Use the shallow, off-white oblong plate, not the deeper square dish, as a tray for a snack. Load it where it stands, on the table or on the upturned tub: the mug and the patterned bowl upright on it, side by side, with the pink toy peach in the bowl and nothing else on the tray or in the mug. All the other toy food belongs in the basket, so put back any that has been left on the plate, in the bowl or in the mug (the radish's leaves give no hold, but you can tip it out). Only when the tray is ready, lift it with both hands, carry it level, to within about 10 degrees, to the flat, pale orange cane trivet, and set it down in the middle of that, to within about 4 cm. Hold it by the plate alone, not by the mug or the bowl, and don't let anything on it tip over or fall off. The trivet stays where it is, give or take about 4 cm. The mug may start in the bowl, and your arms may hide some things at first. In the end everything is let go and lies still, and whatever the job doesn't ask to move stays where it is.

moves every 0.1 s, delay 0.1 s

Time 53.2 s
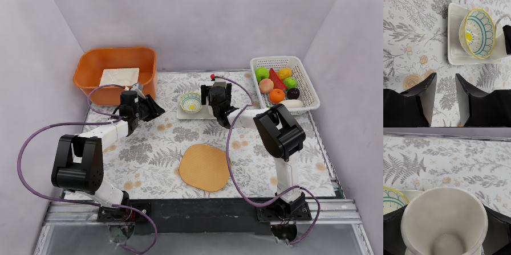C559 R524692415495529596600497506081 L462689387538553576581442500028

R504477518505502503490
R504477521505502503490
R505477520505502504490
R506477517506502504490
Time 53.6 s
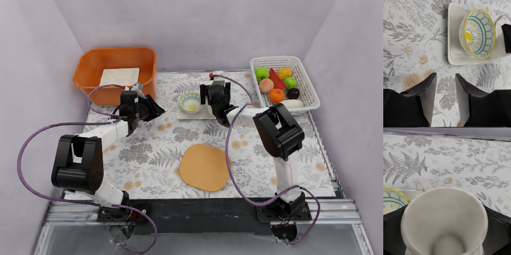C559 R523692417495530595600496507081 L462689387538553576581442500028

R507477515506503504490
R507476514506503504490
R507476514506503504490
R507476514506503504490
R505477513506503504490
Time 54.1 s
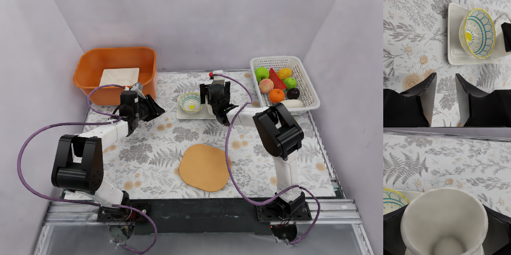C559 R523692418493531595600496508081 L462689387538553576581442500028

R504477511506503503490
R504477510506503503490
R504477508506503503490
R503478507507503503490
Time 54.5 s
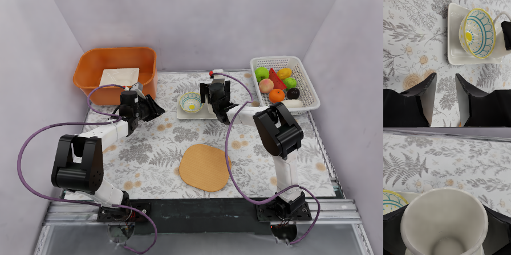C559 R523692419494531595600497508081 L462689387538553576581442500028

R501479506507502503490
R500480505506502503490
R499481504506502503490
R499483503505502502490
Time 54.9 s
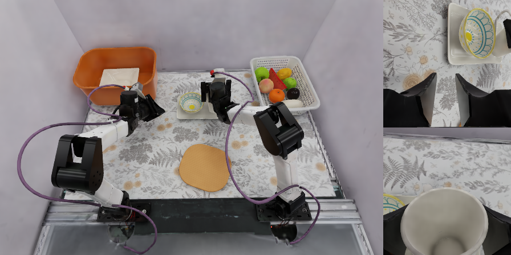C559 R524690420495529596600498506081 L462689387538553576581442500028

R499486502504501502490
R499490500
R500492500
R499493499
